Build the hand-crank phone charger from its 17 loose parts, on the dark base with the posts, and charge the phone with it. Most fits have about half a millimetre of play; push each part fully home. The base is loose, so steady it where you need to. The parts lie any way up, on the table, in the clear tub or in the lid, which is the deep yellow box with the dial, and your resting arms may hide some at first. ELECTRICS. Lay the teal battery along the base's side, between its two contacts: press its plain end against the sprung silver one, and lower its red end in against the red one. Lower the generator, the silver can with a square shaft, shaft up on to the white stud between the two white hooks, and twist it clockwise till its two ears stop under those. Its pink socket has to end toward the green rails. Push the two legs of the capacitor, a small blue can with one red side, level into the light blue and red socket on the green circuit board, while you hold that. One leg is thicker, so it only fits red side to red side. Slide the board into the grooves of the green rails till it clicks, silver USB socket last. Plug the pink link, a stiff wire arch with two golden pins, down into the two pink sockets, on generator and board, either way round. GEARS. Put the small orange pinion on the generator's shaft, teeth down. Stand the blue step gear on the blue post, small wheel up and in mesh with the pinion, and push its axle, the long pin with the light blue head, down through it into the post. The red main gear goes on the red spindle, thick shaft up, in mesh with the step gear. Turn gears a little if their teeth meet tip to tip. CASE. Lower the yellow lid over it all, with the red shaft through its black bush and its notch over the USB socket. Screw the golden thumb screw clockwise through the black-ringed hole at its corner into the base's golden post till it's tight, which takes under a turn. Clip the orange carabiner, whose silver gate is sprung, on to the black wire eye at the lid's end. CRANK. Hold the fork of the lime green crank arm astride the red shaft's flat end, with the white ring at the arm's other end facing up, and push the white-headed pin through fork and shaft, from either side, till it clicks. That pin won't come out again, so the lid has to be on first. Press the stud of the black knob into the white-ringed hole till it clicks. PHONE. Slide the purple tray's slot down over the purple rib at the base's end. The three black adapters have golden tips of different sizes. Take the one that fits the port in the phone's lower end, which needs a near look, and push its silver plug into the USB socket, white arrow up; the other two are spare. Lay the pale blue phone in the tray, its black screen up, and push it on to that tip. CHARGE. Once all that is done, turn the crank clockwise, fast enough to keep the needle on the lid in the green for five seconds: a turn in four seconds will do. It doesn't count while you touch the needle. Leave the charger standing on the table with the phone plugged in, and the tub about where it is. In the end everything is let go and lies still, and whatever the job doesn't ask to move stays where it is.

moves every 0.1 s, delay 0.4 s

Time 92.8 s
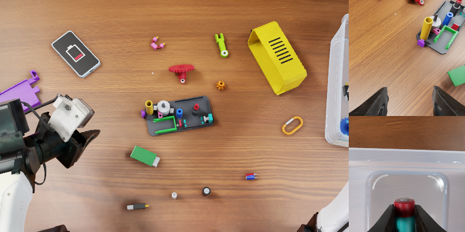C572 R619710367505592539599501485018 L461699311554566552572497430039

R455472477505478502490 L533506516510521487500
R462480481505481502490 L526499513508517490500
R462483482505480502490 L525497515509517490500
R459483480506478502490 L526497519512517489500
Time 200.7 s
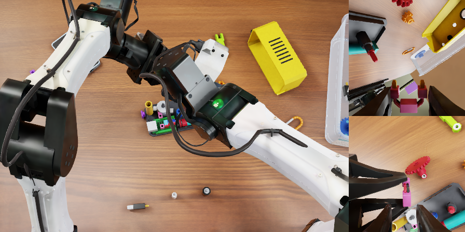C572 R509686332487575565588539472022 L508693337581557488547448572032

hold
R502507502500498499500
R503513503499497499500
R504518502499496498500
R506520499498496497500
R503518498498496497500
R500513499498497498500
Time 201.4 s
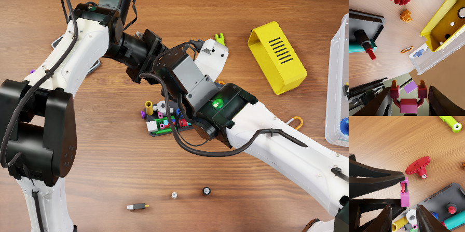C572 R509686333487574566587540472022 L508692337582556489546448572032

R499510500499497499500
R499508500
R500508501
R500511502
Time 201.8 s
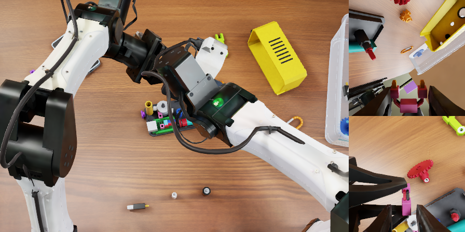C572 R508687335486574566588540474022 L508692337582556489546448572032

R500512503
R501511502
R501508500
R501506499
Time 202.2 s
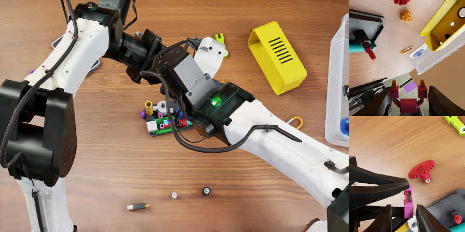C572 R508688335485573566588540475022 L508692337582556489546448572032

R501506499
R501506499
R501506499
R502507498
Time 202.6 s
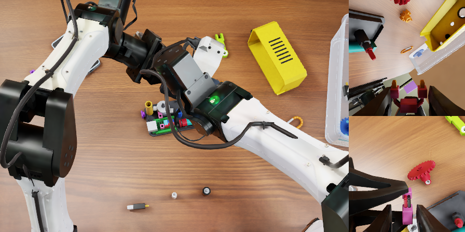C572 R508690336486574566588540475022 L508692337582556489546448572032

R502507497
R502506497
R502504498
R501502499
hold
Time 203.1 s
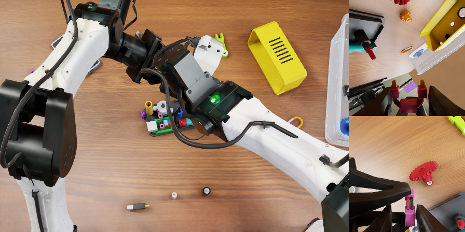C572 R507690337484573566588540476022 L508692337582556489546448572032

hold
hold
R500500500500500500478
R500500500500500500478
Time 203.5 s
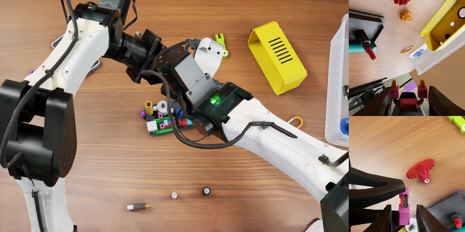C572 R508691336485574565589539476022 L508692337582556489546448572032

R501500500500500500494
R501500500500500500494
R501500500500500500494
hold
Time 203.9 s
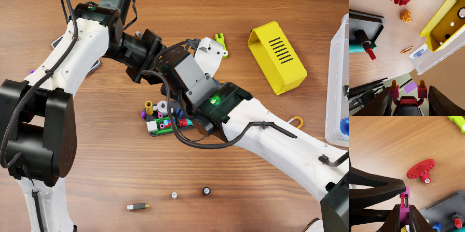C572 R508691336484574565589540476008 L508692337582556489546448572032

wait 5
L500500500500500500514
L500500500500500500512
L500500500500500500510
R498497501
R498497501
R498497501
R498496501
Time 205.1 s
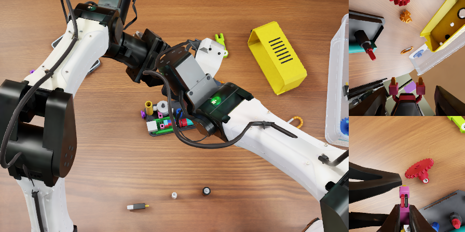C572 R508692336485575565589539476008 L508692337582557489546448572043

R498497501
R498497501 L487491501
R498497501 L474482503
R498497501 L478485505
R498497501 L490493505505502498500
R499497501 L500500500503502499500
R499497501 L504501498
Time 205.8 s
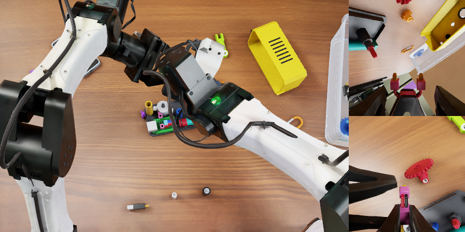C572 R508692336485575565589539476008 L505690337581557488546450573043

R499497501 L503501497
R499497501 L503501497
R499497501 L503501497
R499497501 L503501497
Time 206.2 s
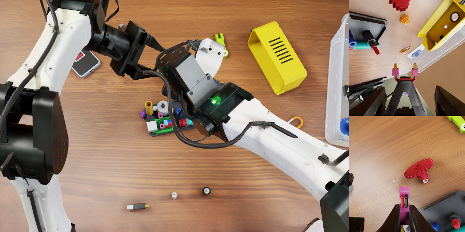C572 R508692336485575565589539476008 L500687339582557491545448573043

L503501497
L502501497
L501502498
L500502498
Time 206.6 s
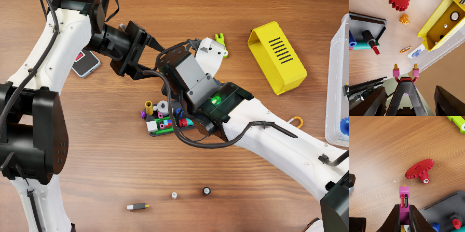C572 R508691336485574565589539476008 L500687339582557491545447572043

L500502498
L500502499
hold
hold
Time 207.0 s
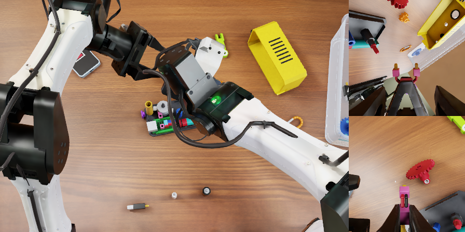C572 R508691336484574565589540476008 L501687339582557490545447572043

hold
R497498498497497498493 L486501494501501503500
R493496495494494496493 L472501488504502506500
R488494495493491496493 L460501486507503508500
R488499496494491497493 L464501493509502508500
R488506492492489496493 L463502494510503509500
R488509488489487494493 L460501491510504510500
